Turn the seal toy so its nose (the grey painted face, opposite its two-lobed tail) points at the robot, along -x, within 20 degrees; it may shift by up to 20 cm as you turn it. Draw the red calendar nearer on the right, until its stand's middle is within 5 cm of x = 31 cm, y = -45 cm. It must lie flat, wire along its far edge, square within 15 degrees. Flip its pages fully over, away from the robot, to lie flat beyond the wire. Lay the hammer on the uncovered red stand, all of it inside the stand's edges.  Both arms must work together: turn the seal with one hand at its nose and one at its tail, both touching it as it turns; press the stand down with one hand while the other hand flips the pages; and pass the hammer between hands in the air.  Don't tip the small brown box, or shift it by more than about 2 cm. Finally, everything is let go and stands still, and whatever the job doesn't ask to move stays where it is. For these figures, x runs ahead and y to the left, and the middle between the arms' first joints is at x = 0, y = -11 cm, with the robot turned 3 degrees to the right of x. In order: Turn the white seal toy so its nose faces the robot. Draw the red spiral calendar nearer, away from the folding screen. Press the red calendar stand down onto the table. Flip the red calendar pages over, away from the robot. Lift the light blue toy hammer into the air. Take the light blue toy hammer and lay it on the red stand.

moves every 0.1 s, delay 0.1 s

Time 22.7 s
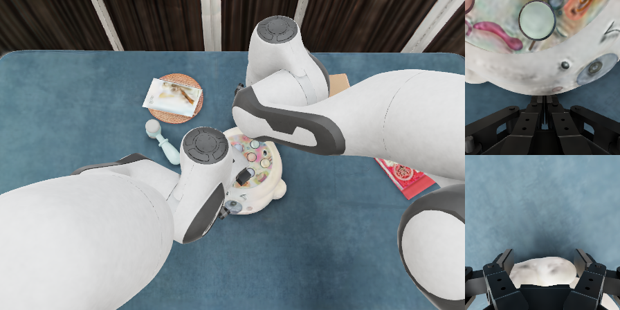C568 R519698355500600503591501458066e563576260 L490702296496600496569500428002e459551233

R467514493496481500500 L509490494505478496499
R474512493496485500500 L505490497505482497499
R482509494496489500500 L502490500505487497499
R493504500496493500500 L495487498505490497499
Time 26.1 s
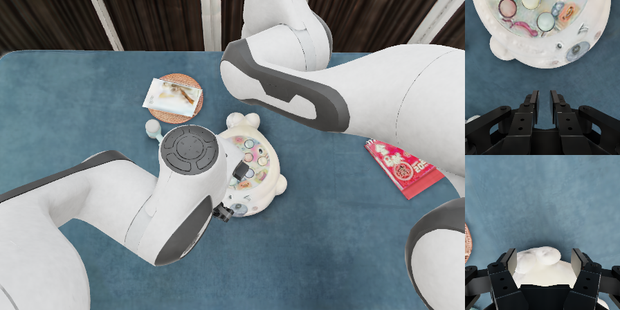C568 R518677360498600499595501467060e563571257 L492678291501600504578502438027e444540214

R542476491496519498500 L540500517505517500533
R545480489496519498500 L539501520505517501521
R550485487496519498500 L542503522506517501509
R551490485496520498500 L544504523506518501500
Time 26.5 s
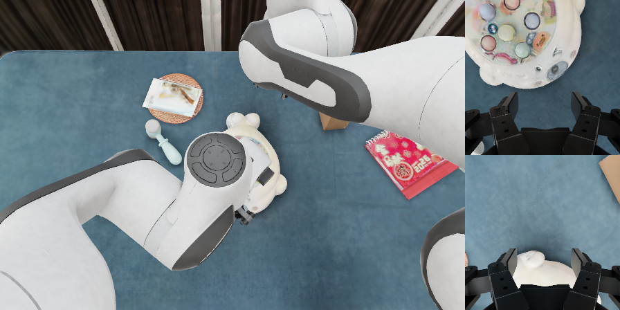C568 R529672361498600497588500452059e565569255 L502676293503599510569505428060e447541214

R550493483496520498500 L545505523506518501500
R551495481495520498500 L546505523506518501500
R551495479495520498500 L546505523506518501500
R548494479495520498500 L544505522506518500500
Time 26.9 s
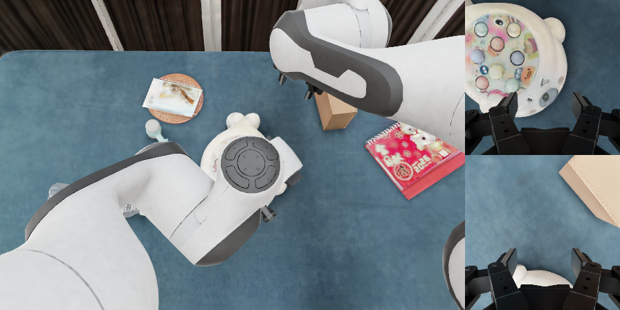C568 R542672360497600495579499439059e569568253 L513675297506599516558510419060e451542217

R549494480496520498500 L544505522506518500500
R549493480496521498500 L544505522506518501500
R547493480495520498500 L542505522506517501500
R548493479495520498500 L543505522506518501500
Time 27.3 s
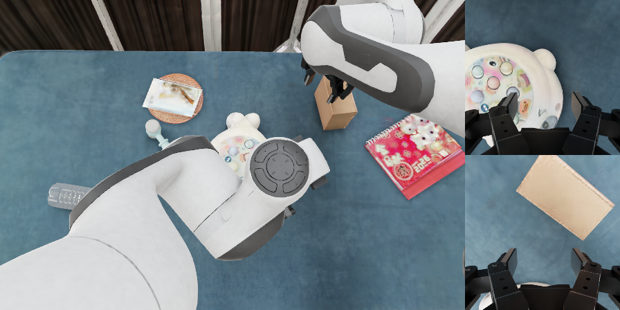C568 R556672359496600493567497426059e572567252 L524674301510597522545515412060e456544220

R548493480495520498500 L544506522506518501500
R546493481495520498500 L542506521506517501500
R546493481495520498500 L542507521506518500500
R547493482495521498500 L542507521507518500500
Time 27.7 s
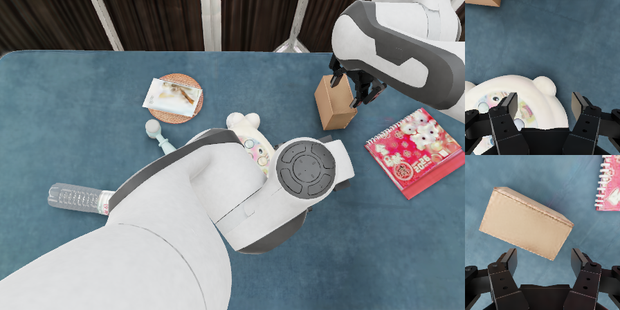C568 R572672356495599490551494414059e576566250 L537673305515595527529522407060e462547223

R544492484495520499500 L540507520507518500500
R545492486495521499500 L541507521506517501500
R546492487496521499500 L542506521506518501500
R545492489496520499500 L542506521506518501500
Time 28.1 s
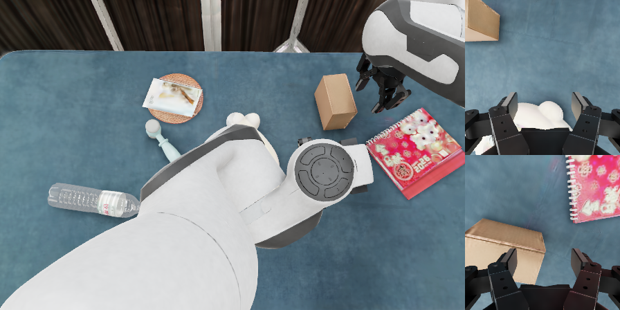C568 R586672353494599488535491407059e579566249 L547673308520593531514528405060e466550226

R545493489496520500500 L543506522506518501500
R546494490495521500500 L543508523506518501500
R544495491495521500500 L540508523505517501500
R545497493495521500500 L540508524505518501500
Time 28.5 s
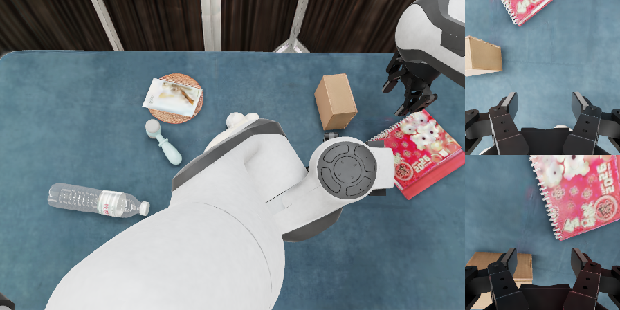C568 R600670351492599487517488402059e583567248 L558672311525591533498534406060e470554229

R545499494495521501500 L540508524505518500500
R543500495495520501500 L538508523505517500500
R545501495496521501500 L541508524506517500500
R546501496496521501500 L544509524506518500500
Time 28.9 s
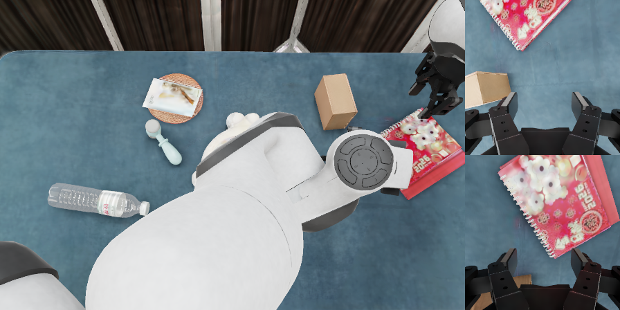C568 R612670349490598486502486401059e586569249 L567672314529590533485539409060e473558233

R544500496496521501500 L545508524506518500500
R545500496495521501500 L548509525506518500500
R546501496495522501500 L549509526506518500500
R542502497496521501500 L546509525505517500500
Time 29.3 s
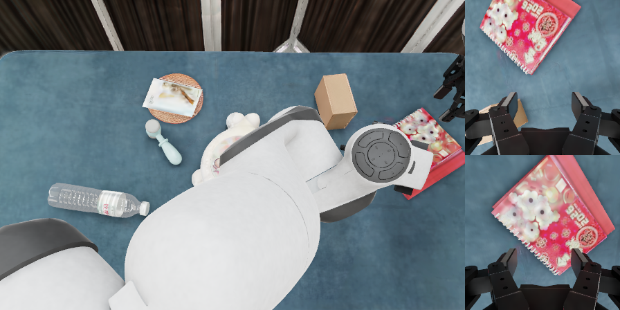C568 R627671347487598485482483403059e591574250 L580672318536587534468545417060e477565238

R541511497496523501500 L546513525505518500500
R540518497495524501500 L545518526506520500500
R530517498495520501500 L535518523504516501500
R524526499496520501500 L529526521504516501500
